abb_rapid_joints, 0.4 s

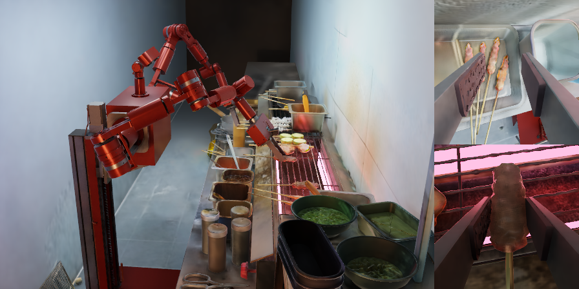R joints 23 114 -14 -43 83 80 78, 546 -37 252, 63 -10 -77, -16 -99 -1, 30. L joints 111 -54 -48 -103 -30 -42 -101, 341 541 193, 37 -32 -87, -13 -95 30, 33. Camera 477 -1712 904, -10 93 -34, 99 11 0
T_ROB_R: MoveAbsJ [22.7,114.4,-14.3,-42.5,82.6,79.6,77.8], vmax, fine, tool0;
T_ROB_R: g_MoveTo 29.6;
T_ROB_L: MoveAbsJ [110.8,-53.6,-48.4,-103.4,-29.7,-42.2,-100.9], vmax, fine, tool0;
T_ROB_L: g_MoveTo 32.6;

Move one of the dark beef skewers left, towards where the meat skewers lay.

T_ROB_R: MoveAbsJ [21.3,113.7,-11.8,-43.5,79.1,80.7,78.2], vmax, fine, tool0;
T_ROB_R: g_MoveTo 24.0;
T_ROB_L: MoveAbsJ [110.6,-53.7,-48.7,-103.4,-29.8,-42.0,-100.9], vmax, fine, tool0;
T_ROB_L: g_MoveTo 32.0;
